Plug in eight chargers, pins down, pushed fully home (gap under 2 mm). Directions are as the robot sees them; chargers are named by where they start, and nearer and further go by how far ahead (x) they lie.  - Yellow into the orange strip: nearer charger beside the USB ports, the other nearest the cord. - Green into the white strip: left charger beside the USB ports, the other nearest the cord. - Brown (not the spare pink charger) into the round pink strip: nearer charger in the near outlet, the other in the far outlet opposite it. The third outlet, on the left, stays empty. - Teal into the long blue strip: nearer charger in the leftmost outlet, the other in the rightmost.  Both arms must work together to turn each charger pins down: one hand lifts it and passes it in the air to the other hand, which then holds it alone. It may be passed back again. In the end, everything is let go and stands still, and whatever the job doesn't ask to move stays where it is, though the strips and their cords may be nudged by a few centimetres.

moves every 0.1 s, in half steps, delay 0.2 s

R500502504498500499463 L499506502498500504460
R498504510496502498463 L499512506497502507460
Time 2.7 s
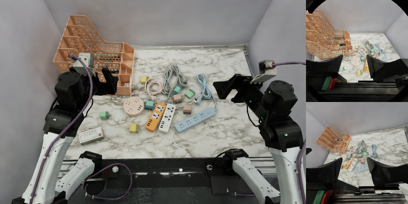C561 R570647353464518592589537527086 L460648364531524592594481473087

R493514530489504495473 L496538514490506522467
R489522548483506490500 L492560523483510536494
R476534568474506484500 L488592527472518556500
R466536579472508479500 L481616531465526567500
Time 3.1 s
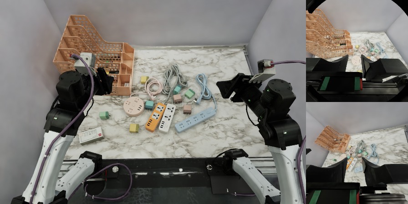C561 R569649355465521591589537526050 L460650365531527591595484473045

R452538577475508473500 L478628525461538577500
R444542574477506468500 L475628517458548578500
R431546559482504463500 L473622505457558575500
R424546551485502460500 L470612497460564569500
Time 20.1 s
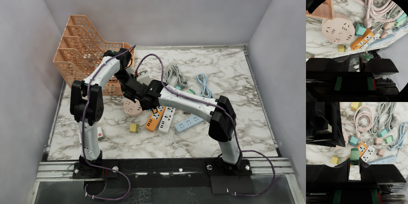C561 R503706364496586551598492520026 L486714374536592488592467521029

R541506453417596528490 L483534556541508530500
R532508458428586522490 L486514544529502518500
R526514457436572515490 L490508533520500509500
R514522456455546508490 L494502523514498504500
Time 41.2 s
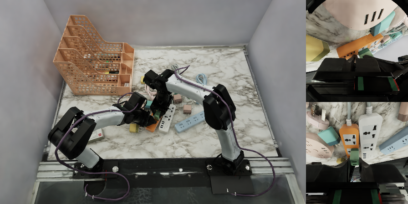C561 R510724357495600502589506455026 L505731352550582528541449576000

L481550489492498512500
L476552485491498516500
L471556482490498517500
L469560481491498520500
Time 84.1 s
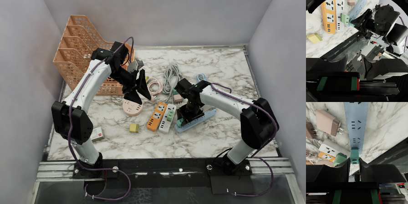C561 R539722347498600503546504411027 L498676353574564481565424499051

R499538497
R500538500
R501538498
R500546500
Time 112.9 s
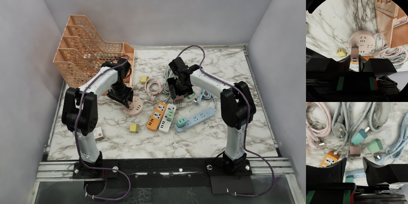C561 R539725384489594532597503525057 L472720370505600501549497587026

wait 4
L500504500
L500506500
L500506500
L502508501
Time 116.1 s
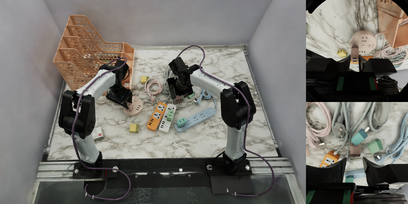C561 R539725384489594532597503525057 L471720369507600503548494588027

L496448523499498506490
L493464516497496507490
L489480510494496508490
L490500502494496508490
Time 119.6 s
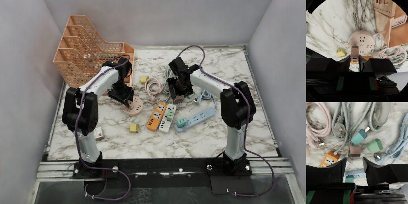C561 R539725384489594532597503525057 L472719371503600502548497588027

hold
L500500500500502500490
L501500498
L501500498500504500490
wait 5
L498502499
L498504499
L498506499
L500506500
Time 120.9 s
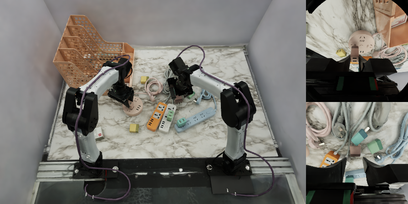C561 R539725384489594532597503525057 L472720371503600502549497587027

L499506502
L499506502
L499508502
L500512500
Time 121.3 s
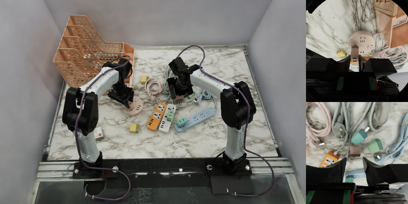C561 R539725384489594532597503525057 L472721371503600502549497587027

L500516500
L499518502
L501522503
L501526503
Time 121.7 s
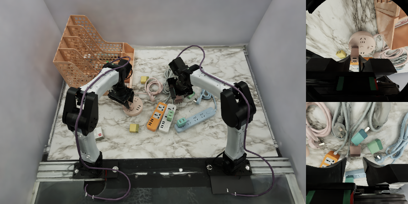C561 R539725384489594532597503525057 L472722370503600502549497587027

L501522503
L500528500
L500536500
L500534500
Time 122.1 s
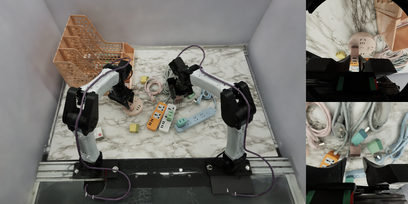C561 R539725384489594532597503525057 L472723371503600502550497587027

L502540501
L502542501
L502540501
L502548501
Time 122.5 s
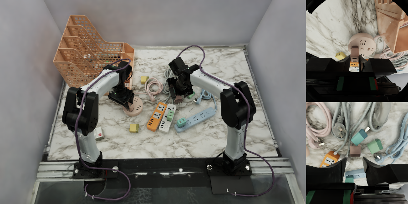C561 R539725384489594532597503525057 L472724370503600503550496587027

L502556501
L502556501
L500500500500500500490
hold
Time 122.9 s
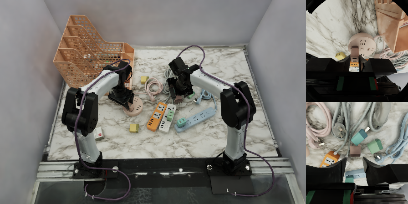C561 R539725384489594532597503525057 L472724370503600504550495587027

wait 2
R502506501498500499495
R505512502498502499495
R507526503499502497495
R506536505
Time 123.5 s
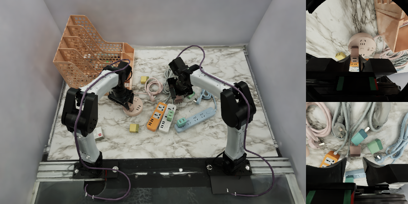C561 R539725384489594532597503525053 L472724370504600504550495587027

R506540505
R503540508
R502542510
R503544508
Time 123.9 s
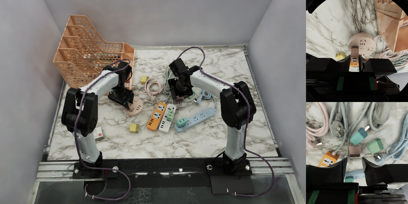C561 R539727384489594532597503524052 L472724370504600504550495587027

R504548506
R504544506
R503546508
R503546508
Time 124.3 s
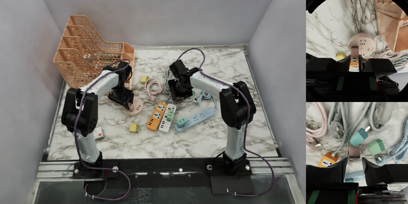C561 R539730384489594532597503524052 L472724370504600504550495587027

R504542506
R505538504
R505532504
R504528506
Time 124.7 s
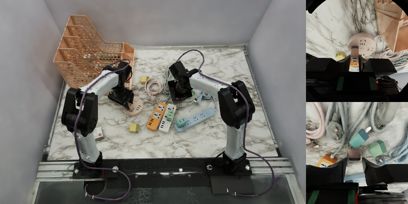C561 R539732384489594532597503524052 L472724370504600504550495587027

R505530504
R504526502
R504518500
R502504501
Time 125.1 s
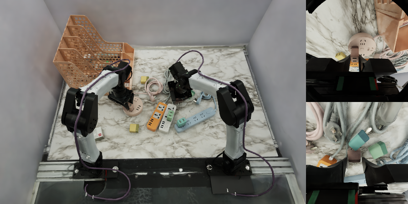C561 R539735385490594531597503524052 L472724370504600504550495587027

R501498503
R501496503
R501496503
hold
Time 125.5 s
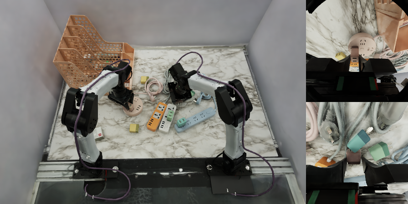C561 R539736385490594531597502524052 L472724370504600504550495587027

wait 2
R500498500500500500460
R500498500500500500460
R500496500500500500460
R500496500500500500460
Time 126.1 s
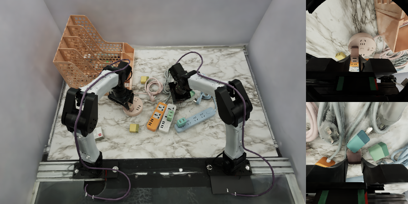C561 R540736385490594531597502524041 L472724370504600504550495587027

R500498500500500500460
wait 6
R500490500 L500502500500500500515
R500482500 L500502500500500500515
R496454500501498503490 L500502500500500500514
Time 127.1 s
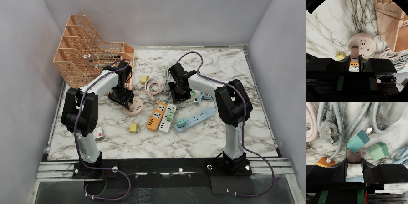C561 R540736385490594531597502524041 L472724370504600504550495586027

R494426499
R454404490505478513490 L500492500
R419388476507460523490 L500484500
R384386456507440532490 L501458503
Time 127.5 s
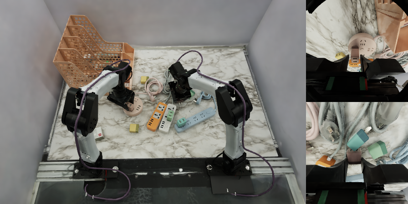C561 R540733385491595530597501524041 L472725370503600504550495587040

R357388437508426536490 L500430504
R350396423508418541490 L496388523508506488500
R356398417509414544490 L490364533512512479500
R371394421515412549490 L478346534516520470510
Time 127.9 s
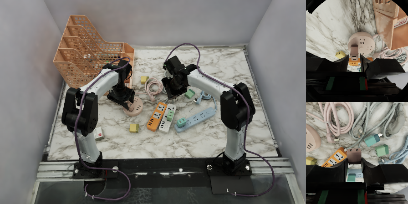C561 R527720382474592530588509546041 L472721372504600505550494586040

R378384431521410556490 L466336531520524465510
R392374448530408564490 L463332518526532463508
R401370461537406572490 L468328507531540461500
R420370477547410574490 L481328489535554461500
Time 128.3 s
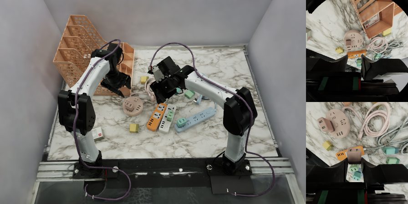C561 R511708371447583517558521579041 L467699381516598514555479581049

R440376486553414577490 L493328477542564460500
R464392492553426568490 L525354459543582458500
R479402502551436563490 L553378447543594458500
R481418498543450550490 L584414437540604457500
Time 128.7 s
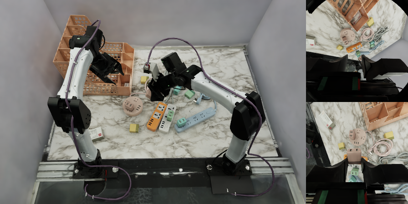C561 R504695370421561506520516597041 L463678384535590525567457560050

R480432491533460539490 L603434437539608454500
R481448485522472530490 L620472445529598456500
R482456481516478523490 L633496453522590457500
R488464483511484518490 L620520469509560467500
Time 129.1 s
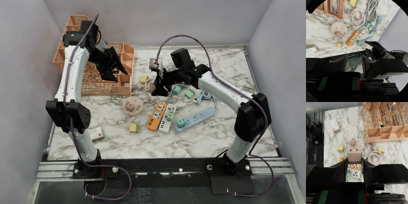C561 R503689372413549502504504600041 L473670378556581517577441524050

R490466484508486517490 L599538486500534476500
R490466484506488516490 L566528499499514482500
R491468485506490516490 L547510508503506484500
R491470485505490513490 L529492513504500482500
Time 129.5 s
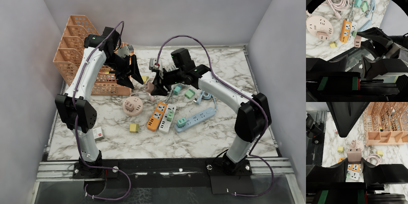C561 R502688372411546500500501600041 L491678371566575496575434499050

R493478490504492511490 L522484510503498484500
R495488496502496505490 L515482505500498485500
L514480502500498485500
R500506500 L513480500500498487500
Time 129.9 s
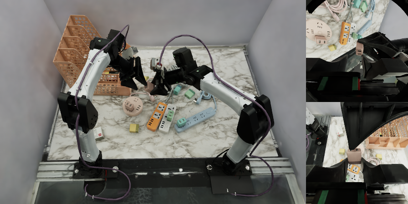C561 R501684370409541497496498600041 L493679373567574498574433498050

R502506501 L515480500500500487500
R502508501 L513480500500500487500
R502506501 L510482498501500489500
R502506501 L505486498501500494500
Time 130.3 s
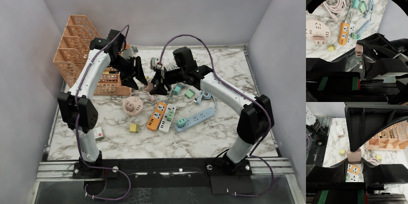C561 R501683370408540497495497600041 L494679373569572498572431498050

R502506501 L503490499
R502506501 L499494497
R502506501 L498494499
R502506501 L498496499
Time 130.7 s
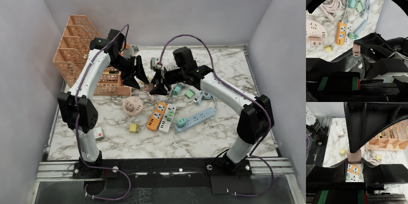C561 R501683370408540497495497600041 L495677373571570497570428499050

R502506501 L498496499
R502506501 L498496499
R502506501 L498496499
R502506501 L498496499
R500506500 L498496499
R501504498 L498496499
R501504498 L498496499
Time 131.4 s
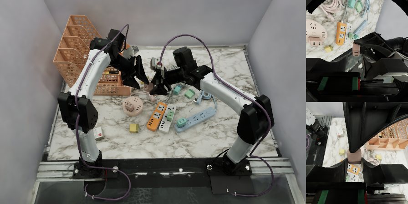C561 R501684370409540497496497600041 L495677373572570497570428499050

hold
hold
hold
hold
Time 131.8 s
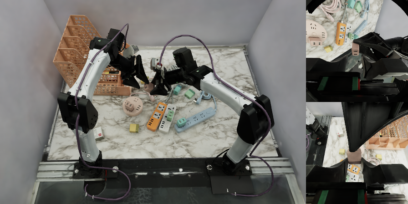C561 R501684370409541497496498600041 L495677373572570498570428498050

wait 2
L501504498
L503506499504498502500
L512512497
L518520499504496500500
L522526501
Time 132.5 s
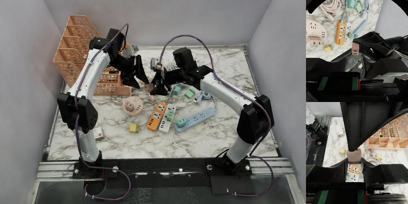C561 R501684370409541497496498600041 L495676373571570498570428498050

L522530505
L519530511
L517530512
L516528509504496502500
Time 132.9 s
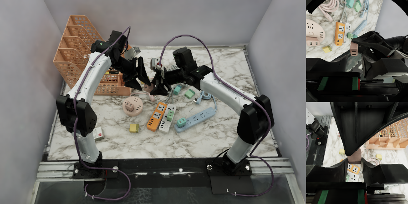C561 R501684370409541497496498600041 L497677371572570499570428498050

L514524508
L512522508
L509520509
L507520508
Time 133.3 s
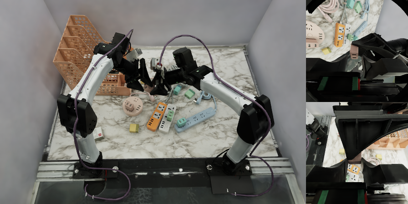C561 R501684370409541497496498600041 L500680372571570500570429498050

L506520507
L504516506
L502516505
L502516505
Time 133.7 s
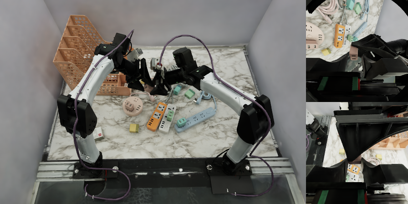C561 R501684370409541497496498600041 L500680372572570501570428498050

L503516503
L503514503
L501510503
L501504503
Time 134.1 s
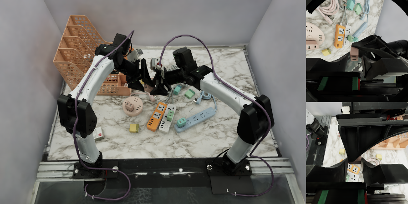C561 R501684370409541497496498600041 L500682372571570501570429498050

hold
hold
hold
hold
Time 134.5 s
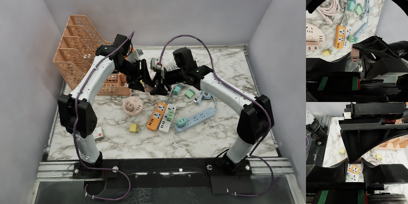C561 R501684370409541497496498600041 L500682373571570502570429498050

L500500500498500499460
L500500500498500499460
L500500500498500499461
L498502499498500499475
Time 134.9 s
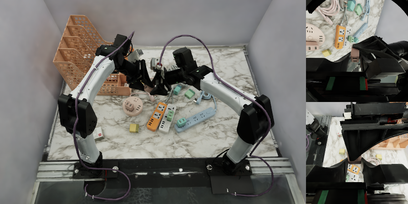C561 R501684370409541497496498600041 L500682373571570502570429498026

L498502499498500499475
L501502498500502500475
L501502498
hold
R500500500500500500516
R500500500500500500516
R500500500500500500516
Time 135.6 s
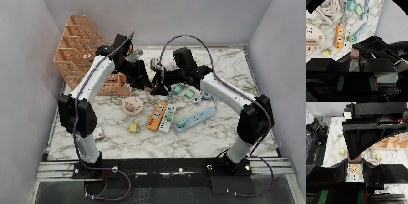C561 R501684370409541497496498600041 L500682373571570502570429498026

hold
hold
hold
hold
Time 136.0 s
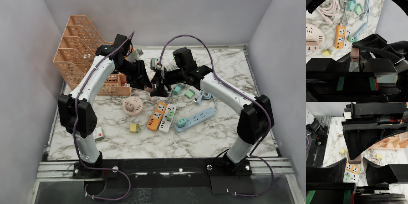C561 R501684370409541497496498600056 L500682373571570502570429498026

hold
hold
R508498501 L500504500495496502490
R517498501 L498508504491492505490
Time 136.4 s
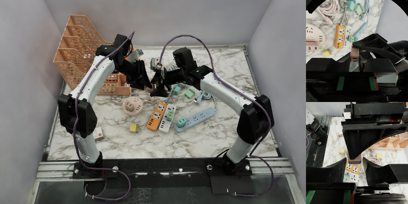C561 R501684370409541497496498600056 L500682372571570502570429497026

R546498506495502498500 L491524509480476515490
R574500507491506496500 L485540519470462528490
R584514518469524486500 L471562529456440544490
R581528530449542477500 L462576535448424556490
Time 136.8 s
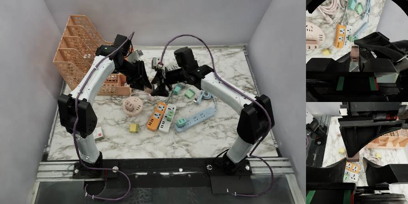C561 R504685372409542498498499600056 L500683372570572502572430501026

R568540533432558471496 L451580539449410563490
R563548544421570466500 L444578540453402569490
R564564549414580463500 L435578541461398572490
R571572548411588459500 L428578542468396575490
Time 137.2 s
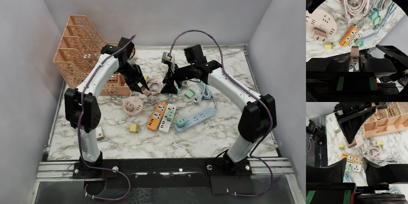C561 R515688376413549505516519597055 L495694376550586501580453538026

R573572542413592458500 L429576536477408569490
R575564538416596457500 L434570529485420561490
R578560536422600458500 L451554521493444543490
R581560535425602457500 L465544515497462530490
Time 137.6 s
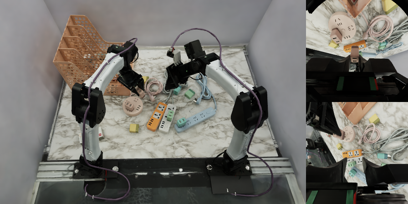C561 R525698384429569513559549564053 L485707380518598499563489577026

R586562528429604454500 L474540510498476519490
R589560527431606453500 L478540510500484515490
R593560523436608451500 L481538513501488512490
R597558518442610449500 L481536513501488512490
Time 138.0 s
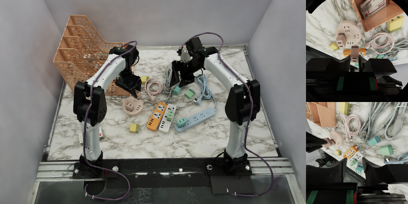C561 R533705390447584516585550520053 L482711380510600499555495584026

R603558514448610445500 L483534512502490510490
R606558513451608443500 L483530512502490510490
R593562507461590449500 L484524510502490510490
R581566500470574455500 L486518511502490510490
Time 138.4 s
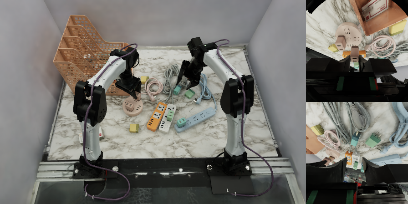C561 R545714395476596510587526459053 L482715380509600499554496584026

R558556489479548469500 L484514510502492510490
R539542487487528476500 L484514510500492509490
R526532486489516482500 L485512509500492509490
R522524490491508485500 L485514509500492509490
